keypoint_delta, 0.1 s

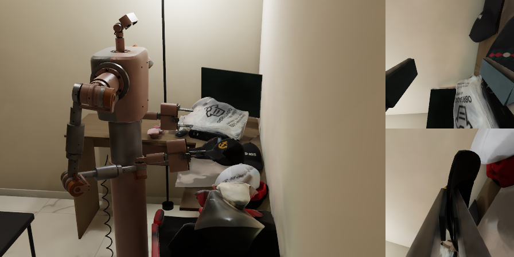R 47 718 1645, 99 -12 0, 11 96 -26, 5. L -10 662 1972, 99 3 -10, -3 100 0, 78. Camera 873, 0 34 94, 100 0 0

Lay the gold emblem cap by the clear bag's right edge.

R454513488501515473498506475 L500503501500500499499500499
